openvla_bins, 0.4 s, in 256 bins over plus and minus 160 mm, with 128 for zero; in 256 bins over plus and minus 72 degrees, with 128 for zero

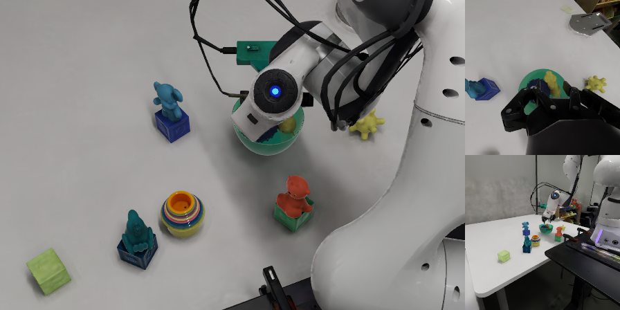R 91 -112 1318, 8 -5 100, 100 4 -8, 62. Camera 1135, 0 -57 -82

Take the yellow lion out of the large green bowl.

130 127 144 128 126 128 180
